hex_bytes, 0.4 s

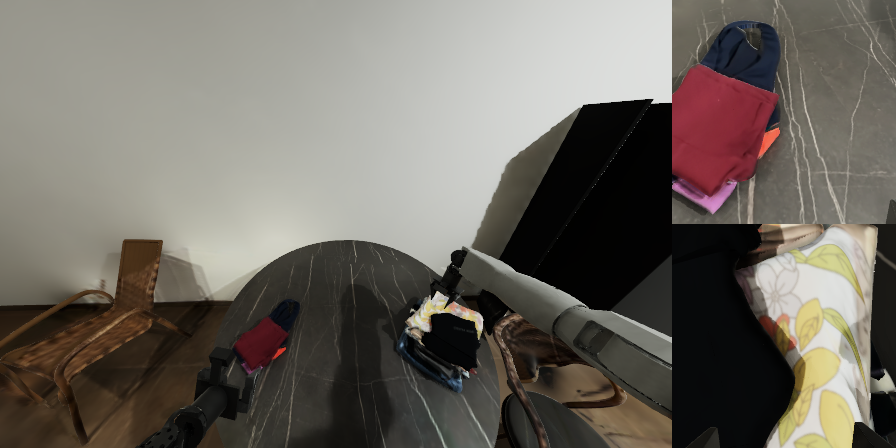R 430 660 524, -26 94 -20, -62 0 79, 52. L -248 583 246, 14 54 83, 99 0 -17, 89. Base. Camera 870, 0 49 87, 100 0 0

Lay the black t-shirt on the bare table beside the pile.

7FF8058D182080A7E06CA80080080080080080003B800800800
